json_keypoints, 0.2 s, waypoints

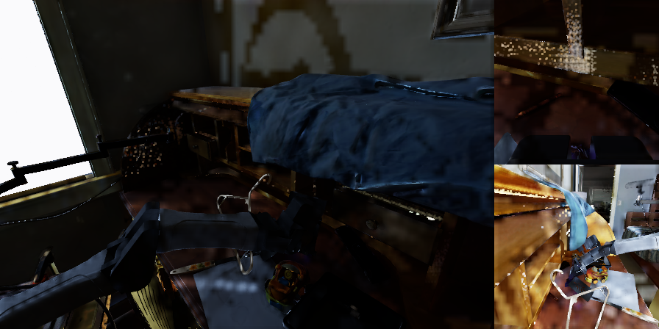R 687 75 35, 69 57 -45, 61 -79 -7, 0. Camera 368 -390 517, 29 87 -38, 94 -34 -7
{"arm": {"points": [604.7, 6.7, 89.5, 681.0, 83.1, 36.1, 693.2, 67.3, 34.7]}}

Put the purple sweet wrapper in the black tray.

{"arm": {"points": [611.6, -9.5, 100.2, 697.4, 58.9, 50.4, 708.4, 42.2, 50.5]}}
